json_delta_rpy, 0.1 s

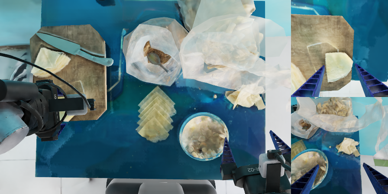R 246 -215 93, 80 14 -58, 16 -99 -1, 103. L 308 231 67, 3 -19 -98, -99 -11 -1, 70. Camera 305 -2 870, 4 4 -100, 1 -100 -4

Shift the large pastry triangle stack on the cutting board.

{"left": {"position": {"x": 7.0, "y": 3.1, "z": 9.9}, "rotation": {"roll": 0.4, "pitch": 0.3, "yaw": 2.3}, "grip": 0.67}}
